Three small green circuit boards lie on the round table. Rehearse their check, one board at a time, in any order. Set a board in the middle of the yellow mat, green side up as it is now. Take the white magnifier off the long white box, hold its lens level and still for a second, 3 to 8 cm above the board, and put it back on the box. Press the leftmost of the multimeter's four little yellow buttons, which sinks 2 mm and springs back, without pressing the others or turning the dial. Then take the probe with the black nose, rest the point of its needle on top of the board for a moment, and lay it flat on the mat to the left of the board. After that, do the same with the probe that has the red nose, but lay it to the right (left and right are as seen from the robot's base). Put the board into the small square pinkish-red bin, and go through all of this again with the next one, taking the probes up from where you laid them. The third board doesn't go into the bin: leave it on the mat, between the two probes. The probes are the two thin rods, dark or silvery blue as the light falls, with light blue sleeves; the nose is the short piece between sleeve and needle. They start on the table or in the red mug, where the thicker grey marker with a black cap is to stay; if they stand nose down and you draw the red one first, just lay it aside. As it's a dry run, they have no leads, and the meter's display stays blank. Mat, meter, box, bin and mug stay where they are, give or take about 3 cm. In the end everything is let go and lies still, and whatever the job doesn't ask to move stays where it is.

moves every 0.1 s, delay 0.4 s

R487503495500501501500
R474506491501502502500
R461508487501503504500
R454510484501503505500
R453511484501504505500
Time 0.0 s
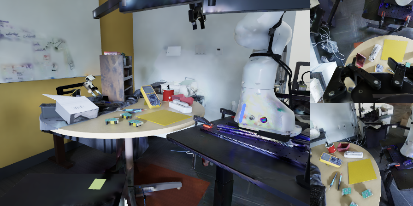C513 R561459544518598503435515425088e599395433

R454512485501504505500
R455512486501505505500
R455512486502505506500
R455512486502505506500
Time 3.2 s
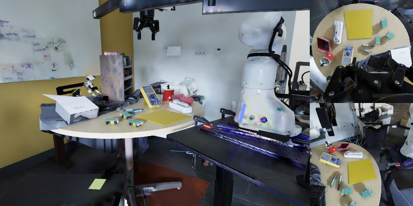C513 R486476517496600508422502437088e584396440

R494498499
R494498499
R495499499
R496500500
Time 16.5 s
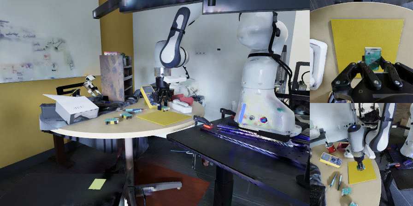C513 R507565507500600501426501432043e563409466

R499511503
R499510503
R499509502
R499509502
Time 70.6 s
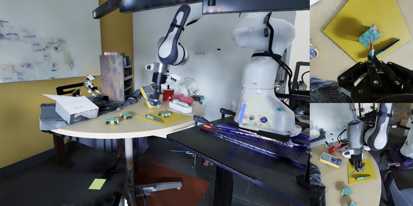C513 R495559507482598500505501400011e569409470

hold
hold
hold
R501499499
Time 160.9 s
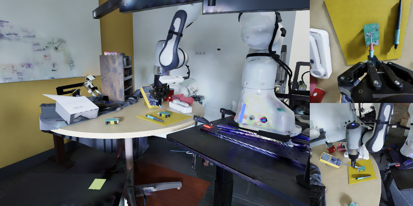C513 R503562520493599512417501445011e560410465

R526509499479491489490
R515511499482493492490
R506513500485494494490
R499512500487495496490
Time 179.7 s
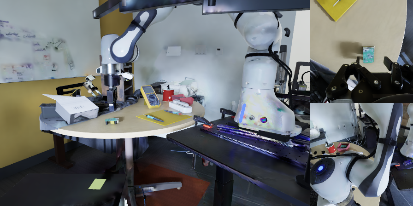C513 R444560480499600498505498400071e539425463

R494510502503498499500
R494510502503498500500
R495508502503498500500
R496506502503498500500
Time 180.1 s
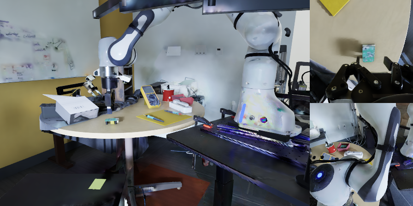C513 R442563479500600497506498400071e537428464

R497503503503498500500
R498502503503498500500
R498501502503498500500
R499501502503498500500
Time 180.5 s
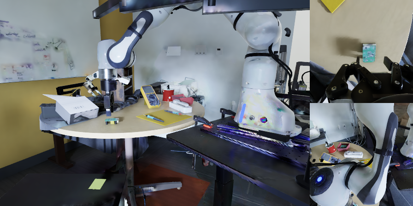C513 R441565479500600497507497400071e535430464

R499501502
R500501502
R500501502
hold
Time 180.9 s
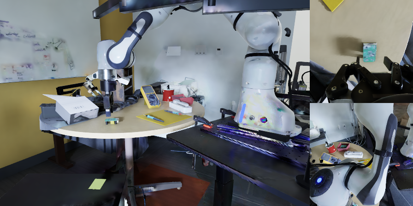C513 R440566479500600498508498400071e535431464

hold
hold
hold
hold
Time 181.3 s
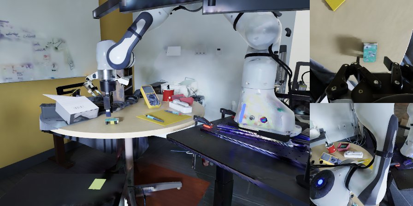C513 R440566480500600499510499400071e535431464

R502509499
R505518499
R506526499
R507529499
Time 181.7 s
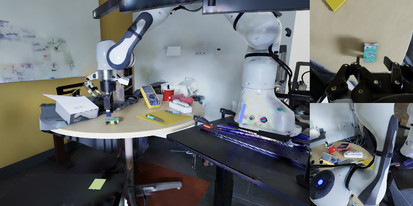C513 R440566480500600500509500400071e534431464

R506521499
R504512499
R502503499
hold
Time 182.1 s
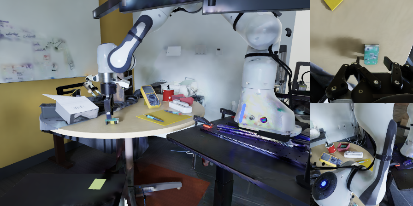C513 R441570480500600500509500400071e533433464

R501497499
R501497499
R501498500
R502498500
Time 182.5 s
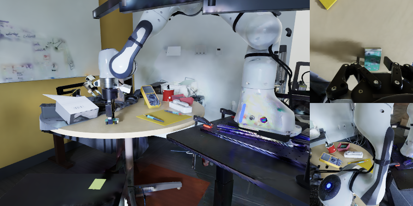C513 R442575480500600500509500400071e532436465

R502498500500501500460
R502497500500501500460
R502497500500500500460
R502498500500500499460
R503499499500500499460
R503500499500500499460
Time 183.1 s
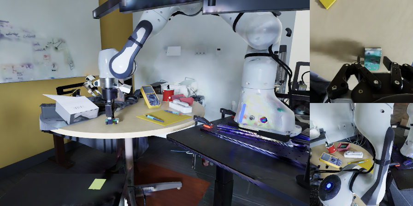C513 R442575480500600500508500400063e532436465

R504486500500501499460
R505472500500502499460
R517467505500507499490
R529468509499511499490
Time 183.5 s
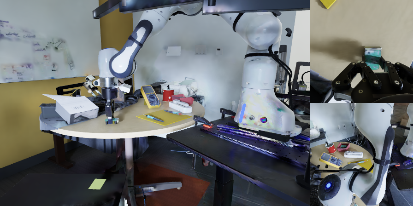C513 R441575480499600500508500400043e532435465

R541476512498515499490
R548483515498516499490
R550488515498517499490
R548491514498517500490
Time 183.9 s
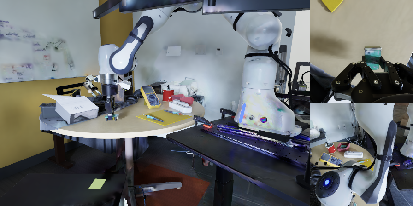C513 R442569481499600501505501400043e535431464

R546493512498517501490
R544494512498517502490
R544494512499517502490
R543495513499517502490
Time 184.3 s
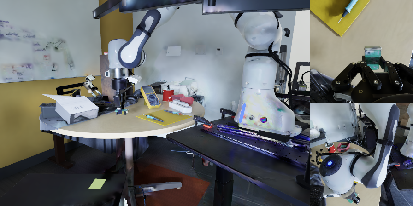C513 R455564487501600501490502401043e541423464

R543495513499517502490
R542496513499517502490
R541497514499517502490
R541497514499517502490
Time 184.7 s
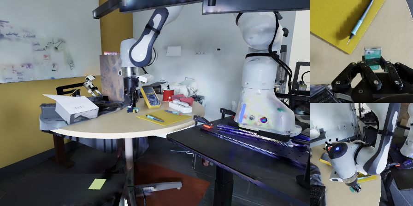C513 R469563492501600501473501404043e548418463

R540499514499517502490
R540499515499517502490
R539501515499517502490
R539502515499517502490
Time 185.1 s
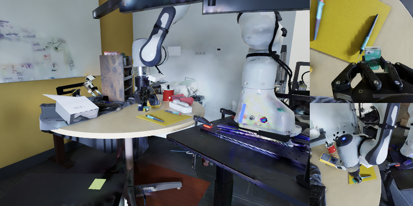C513 R481563497501600501459502409043e553414463

R536505514499516502490
R531506513499514502490
R524506511499512502490
R515509508500510502490
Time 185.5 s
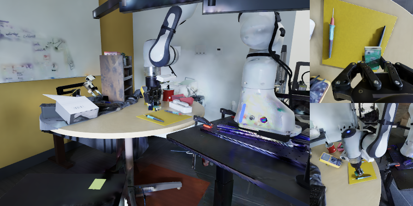C513 R494564502501600501444501417043e558411463

R508511505500507502490
R502513503500505501490
R499514502499504501490
R497513503499503501490
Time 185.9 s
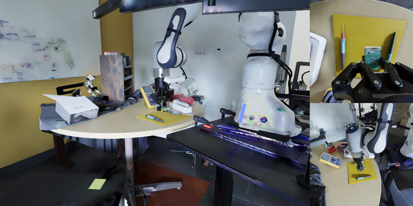C513 R507566507501600500432501427043e561410465

R495514503
R494515504
R493515504
R493515504
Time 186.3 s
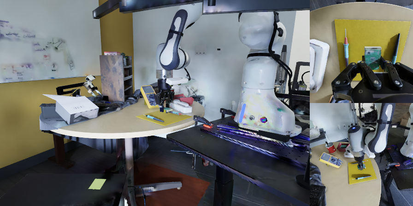C513 R510568508501600500428501430043e561410466

R492514504
R492511504
R491509505
R491507505
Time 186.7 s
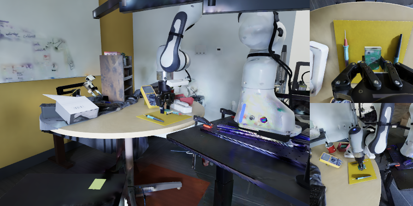C513 R510570507501600500428501431043e560411467

R490507506
R491507505
R492506505
R494505503
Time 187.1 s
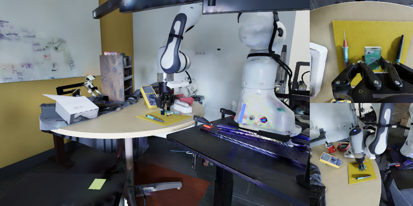C513 R511572507501600500428501431043e559412468

R496503501
R498501500
hold
hold
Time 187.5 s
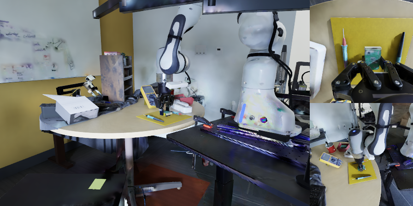C513 R509573508500600500427500432043e558413469

R501498499
R501498499
R501498499
R501498499
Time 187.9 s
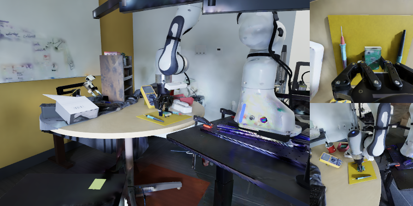C513 R508574509500600500427500432043e557414469

R501498499
R501498499
R501498499
R501498499
R501498499
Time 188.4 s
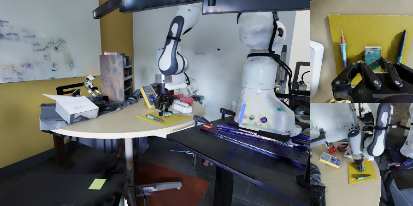C513 R508574509500600500427500431043e557414469

R501498499
R501498499
R501499499
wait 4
R500500500500500500519
R500499501500500500519
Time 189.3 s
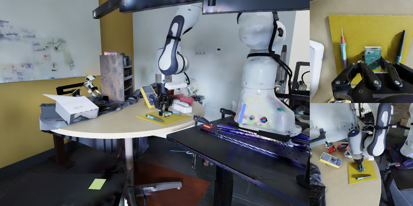C513 R508574508500600500427500431043e557414469

R500499501500500500519
R500499500500500500512
R501486501500501500500
R501472501
R507463508500503500493
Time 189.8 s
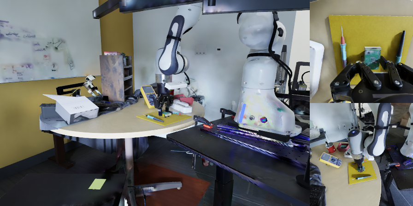C513 R508573508500600500427500431054e557414469

R514458513500505499493
R521461521499506499495
R526467526499506499500
R528474529499506499500
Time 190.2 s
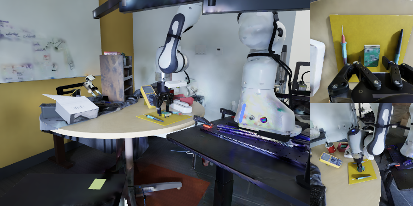C513 R508570509499600500427500432061e559412468

R529480531499506499500
R529485532499506498500
R529488534499506498500
R528490537499506499500
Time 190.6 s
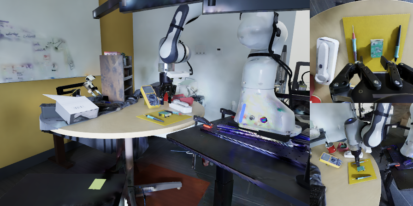C513 R512559516499600501423499437055e567407464

R527491539499506499500
R527494540499506499500
R526496540499506499500
R517499529498504498500
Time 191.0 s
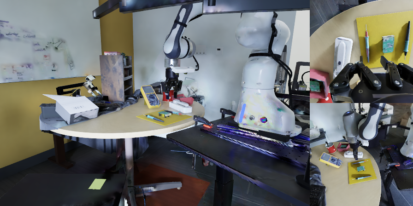C513 R520554524499600501419500441055e572405463

R515503527498504498500
R512507526498504498500
R512510526498504499500
R510511523498503499500
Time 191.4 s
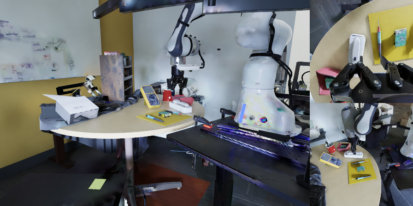C513 R530551536498600501415499448055e575404465

R507515519
R504517515
R502518512
R501518512499501498500
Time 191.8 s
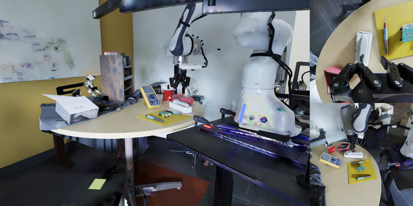C513 R534551542498600501413499451055e576405467

R501517512
R501516513
R501516514
R501515513
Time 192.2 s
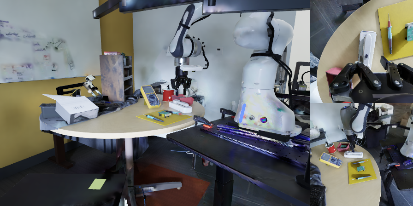C513 R536553544499600500412499452055e575407470

R500513513
R500510512
R499508511
R499507511
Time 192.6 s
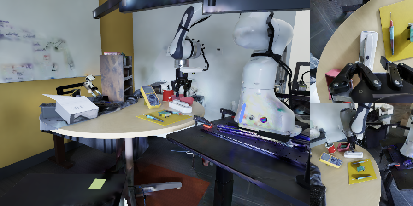C513 R537556544500600499412499453055e574408472

R499507511
R499507509
R499506506
R499504503
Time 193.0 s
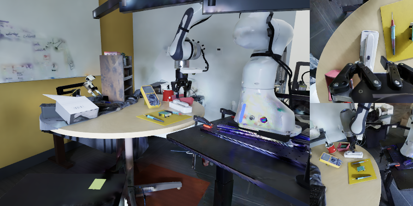C513 R537557545500600499412499453055e574409473

hold
hold
R500498499
R501498499
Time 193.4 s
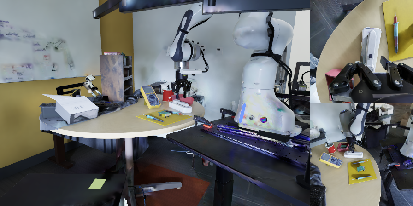C513 R537559547500600499411500454055e573410475

R501498499
R501498499
R501498498
R501498498
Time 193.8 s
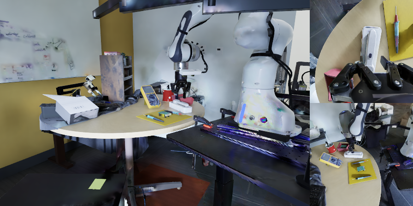C513 R536559548500600500412500453055e572411475

R501498498
R501498498
R501498498
R501498498
R501498498
R501499498
R501500498
R501500498
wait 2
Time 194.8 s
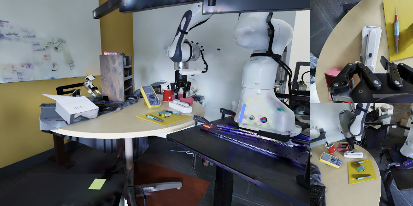C513 R536559548500600500412500453055e572411475

hold
hold
R500508500
R501516499500499500500
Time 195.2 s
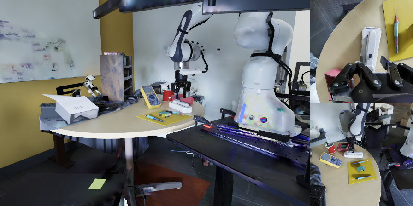C513 R537559547500600500412500453055e572410475

R500520499
R500524501
R499522503
R498520504
R497515504
R497511505
R496508505
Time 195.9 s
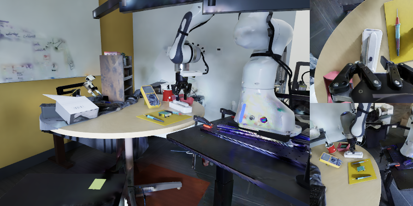C513 R538562546500600499412500453055e572411476

R496507506
R496507506
R496507506
R497506505
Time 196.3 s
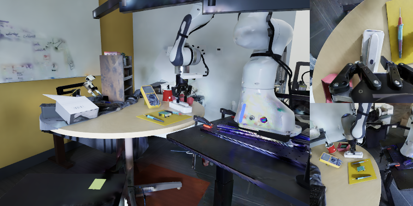C513 R538565545501600499412500453055e571413477

R497505504
R498503503500500501460
R498501502500500501460
R499500501500500501460
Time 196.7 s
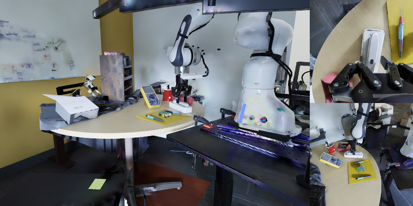C513 R538565546501600500412500453055e571413478

R500499500500500500460
R501499499500500500469
R501499499500500500473
R500485497500500500473
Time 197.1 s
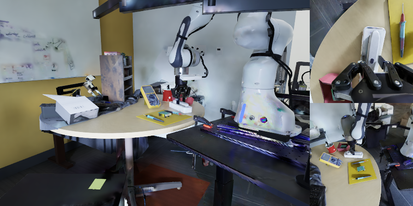C513 R537567547500600500412500452037e570414479

R499471496500500500473
R495464485
R491460472
R488465457
R487471447
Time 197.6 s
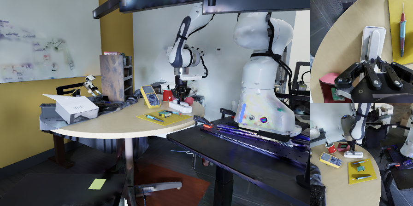C513 R537566547500600500412500452027e570414478

R487477443498502499490
R488481442498503498490
R489484444499503498490
R489486445499503498490
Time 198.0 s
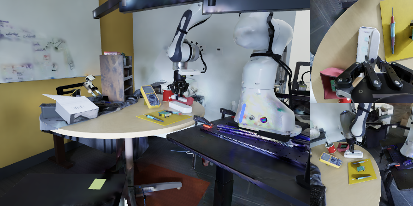C513 R533558544499600501413499450027e572409473

R489488446500503498490
R489489447500503499490
R489491448501503499490
R488493450502503499490
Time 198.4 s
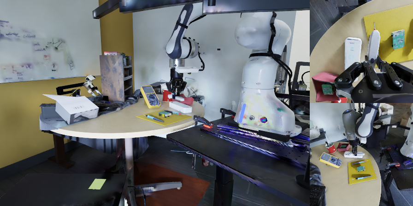C513 R527555530499600500413499450027e573405465

R493494464502503499490
R494496467502502499490
R496497471
R496498472502503500490
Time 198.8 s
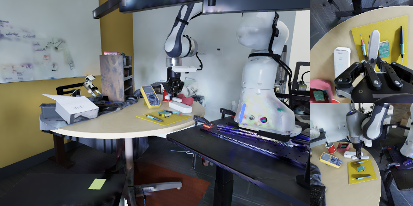C513 R522554515499600498413499450027e573402459

R497497477501503500490
R498499480501503500490
R499500484501503500490
R500501485502503500490
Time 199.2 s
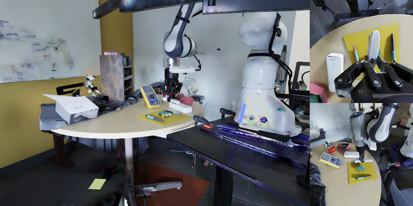C513 R518554506500600499413499450027e573401455

R500502486502503500490
R499503486
R499504487
R499504488
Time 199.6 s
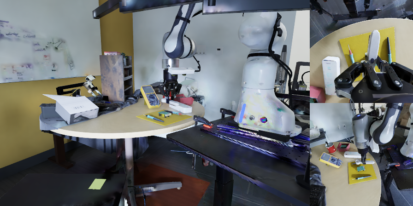C513 R517555502500600499413499450027e572401454

R499505489
R500504491
R501503493
R501501495
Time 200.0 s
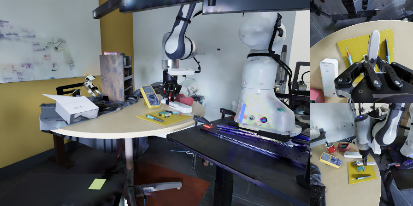C513 R516556499499600499413499450027e572401454

R501500496
R501500496
R502499498
R502499499
